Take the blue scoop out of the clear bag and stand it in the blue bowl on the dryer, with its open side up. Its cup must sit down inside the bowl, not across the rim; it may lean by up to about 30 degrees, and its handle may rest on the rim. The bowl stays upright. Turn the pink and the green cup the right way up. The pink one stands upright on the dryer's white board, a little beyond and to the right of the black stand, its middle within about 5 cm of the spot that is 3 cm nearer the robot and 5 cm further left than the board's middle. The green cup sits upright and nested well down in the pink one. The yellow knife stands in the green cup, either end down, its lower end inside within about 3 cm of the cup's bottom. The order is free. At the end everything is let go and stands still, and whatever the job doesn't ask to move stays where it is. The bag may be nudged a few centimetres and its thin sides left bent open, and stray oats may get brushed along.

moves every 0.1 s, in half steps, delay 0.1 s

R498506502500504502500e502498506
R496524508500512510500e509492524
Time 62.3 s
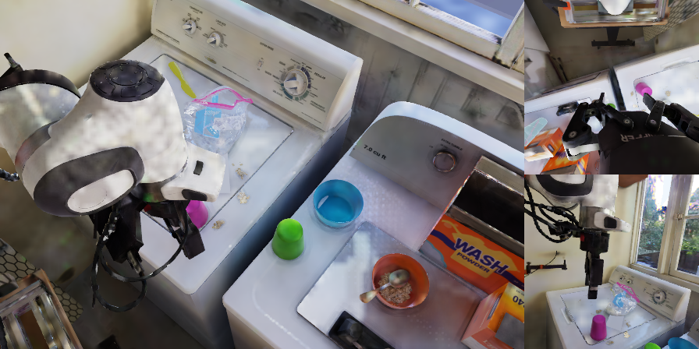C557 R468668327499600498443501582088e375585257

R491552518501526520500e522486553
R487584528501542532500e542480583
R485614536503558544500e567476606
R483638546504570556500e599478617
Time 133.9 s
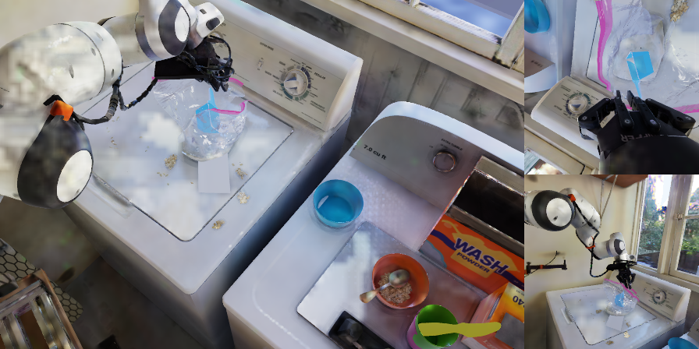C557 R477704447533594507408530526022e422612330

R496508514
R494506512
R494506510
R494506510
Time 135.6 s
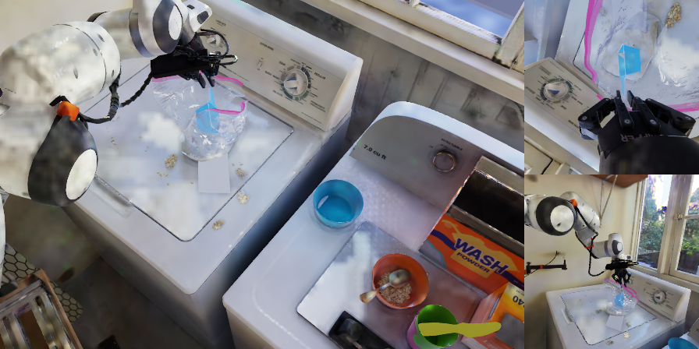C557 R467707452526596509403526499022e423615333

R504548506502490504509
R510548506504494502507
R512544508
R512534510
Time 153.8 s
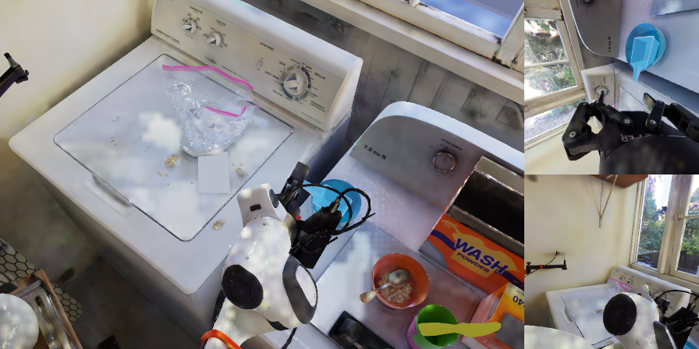C557 R522700375530546584468587464088e462639232

done
